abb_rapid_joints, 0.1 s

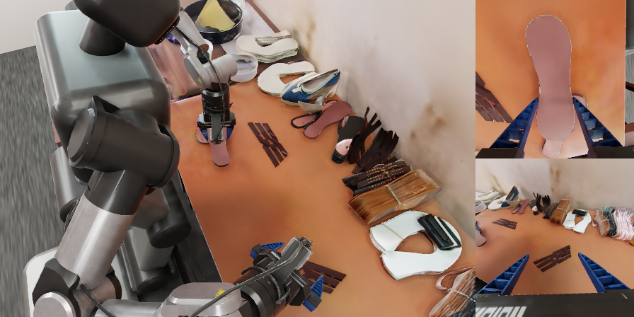R joints 35 -28 -54 -124 84 -72 38, 239 -419 235, 75 29 -59, 36 -93 0, 101. L joints -61 52 -81 -112 -116 -68 -57, 273 138 42, -3 -7 -100, -94 34 0, 67. Camera 10 -591 958, 25 54 -80, 91 -42 0
T_ROB_R: MoveAbsJ [35.5,-27.5,-54.5,-124.3,84.0,-71.5,38.4], vmax, fine, tool0;
T_ROB_R: g_MoveTo 101.0;
T_ROB_L: MoveAbsJ [-61.4,52.4,-80.8,-111.8,-116.3,-67.8,-57.3], vmax, fine, tool0;
T_ROB_L: g_MoveTo 66.6;

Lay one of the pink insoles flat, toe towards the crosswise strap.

T_ROB_L: MoveAbsJ [-64.2,49.2,-83.7,-111.5,-116.8,-67.9,-44.9], vmax, fine, tool0;
T_ROB_L: g_MoveTo 45.0;
